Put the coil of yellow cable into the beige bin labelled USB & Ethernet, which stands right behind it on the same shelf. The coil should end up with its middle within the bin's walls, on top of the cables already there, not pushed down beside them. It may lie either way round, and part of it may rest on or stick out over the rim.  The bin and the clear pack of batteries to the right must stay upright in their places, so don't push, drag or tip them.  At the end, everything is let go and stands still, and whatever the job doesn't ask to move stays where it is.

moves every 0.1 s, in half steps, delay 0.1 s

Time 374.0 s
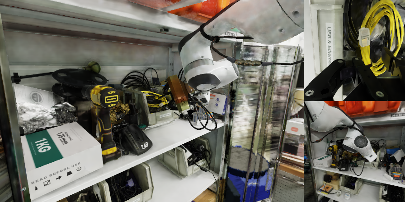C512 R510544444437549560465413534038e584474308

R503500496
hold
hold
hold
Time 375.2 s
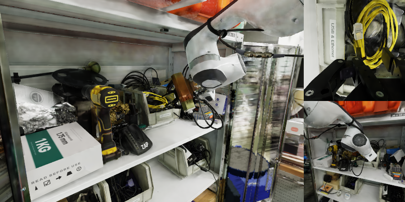C512 R514541441437549561465413533037e587470305

R586438416
R581444419
R565460433
R550474447
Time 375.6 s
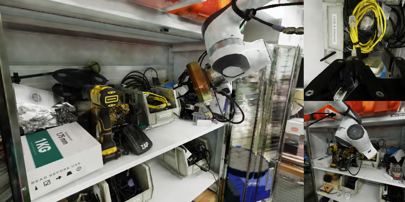C512 R526530429437547562466412533037e598461293

R531488467
R517498485
R508504498
R503506505
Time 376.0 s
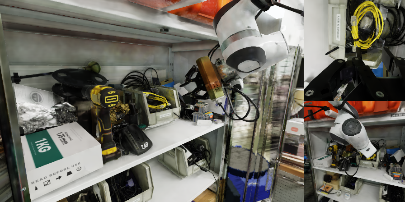C512 R530527423437547562465412532037e604458286

R502504508
R500502509
R500500509
R497502508
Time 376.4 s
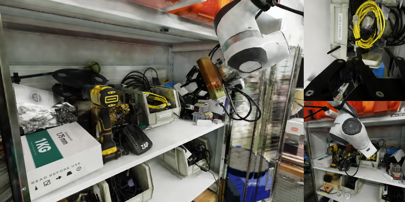C512 R531528423438549561464413533037e604458286

R495502507
R494502505
R494502505
R495500504
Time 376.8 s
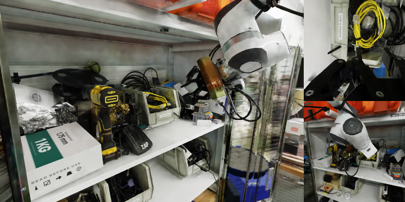C512 R531528424437549561465413534037e604458286

R495498504
R496496506
R497496504
R497496504
